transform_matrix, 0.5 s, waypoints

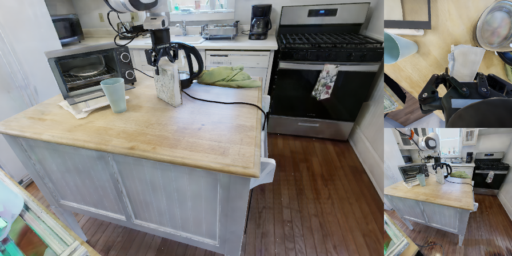R 672 -9 137, 0 0 -100, 94 -34 0, 68. Camera 25 -564 383, 70 47 -53, 53 -85 -5
matrix: 0.344 0.939 -0.001 0.672 0.939 -0.344 -0.003 -0.009 -0.003 0.000 -1.000 0.137; gripper: 0.068

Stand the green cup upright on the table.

matrix: 0.276 0.961 -0.018 0.661 0.961 -0.276 0.000 0.001 -0.005 -0.017 -1.000 0.212
